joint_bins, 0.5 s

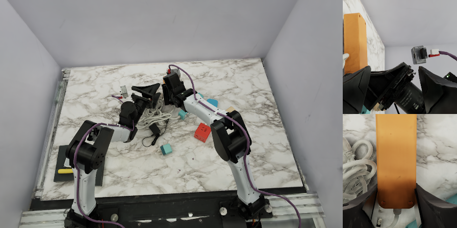R joints 29 132 103 -18 12 16, 519 -46 41, 67 14 -73, 15 -99 -5, 50. L joints -24 130 64 68 1 -89, 517 27 127, 90 -44 2, -4 -2 100, 76. Camera -3 -21 889, 45 -1 -89, -6 -100 -1

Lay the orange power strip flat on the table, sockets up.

119 111 93 163 102 166 22 127 128 127 128 127 128 216
